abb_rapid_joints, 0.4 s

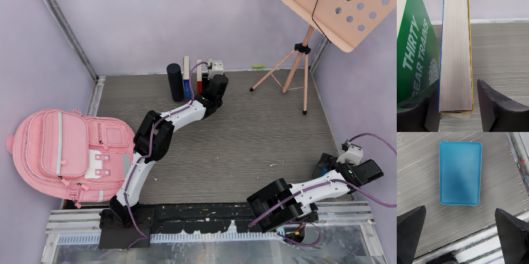R joints -71 45 28 -42 -27 -37, 115 -458 86, 57 -29 -77, -44 -90 0, 85. L joints -42 135 108 6 -40 -13, 542 -41 143, 96 0 -29, 0 -100 -3, 38. Camera -188 6 964, 51 2 -86, -2 -100 -4
T_ROB_R: MoveAbsJ [-71.1,45.1,27.9,-42.0,-26.9,-36.8], vmax, fine, tool0;
T_ROB_R: g_MoveTo 84.9;
T_ROB_L: MoveAbsJ [-41.9,135.4,107.8,5.6,-39.7,-13.0], vmax, fine, tool0;
T_ROB_L: g_MoveTo 37.5;

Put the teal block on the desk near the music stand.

T_ROB_R: g_MoveTo 86.2;
T_ROB_L: MoveAbsJ [-41.9,135.1,107.7,5.8,-39.7,-13.4], vmax, fine, tool0;
T_ROB_L: g_MoveTo 38.3;
